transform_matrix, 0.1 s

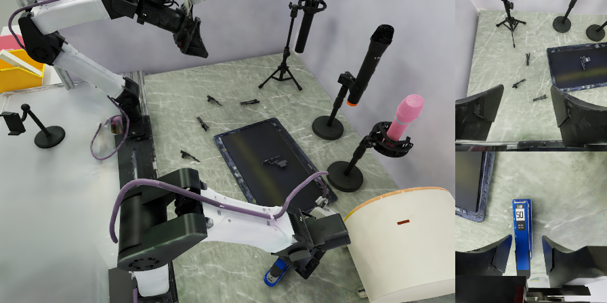R 339 -321 35, 35 20 -92, 49 -87 0, 59. L 271 275 274, 87 -5 -49, -3 -100 6, 86. Camera 118 -482 741, 19 59 -79, 96 -29 1
right matrix: 0.799 0.489 0.351 0.339 0.447 -0.872 0.197 -0.321 0.402 -0.001 -0.915 0.035; gripper: 0.059
left matrix: 0.488 -0.025 0.872 0.271 0.040 -0.998 -0.051 0.275 0.872 0.060 -0.486 0.274; gripper: 0.086

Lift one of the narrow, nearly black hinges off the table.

right matrix: 0.797 0.493 0.348 0.338 0.447 -0.870 0.207 -0.319 0.405 -0.010 -0.914 0.036; gripper: 0.058
left matrix: 0.487 -0.025 0.873 0.271 0.040 -0.998 -0.051 0.275 0.872 0.060 -0.485 0.274
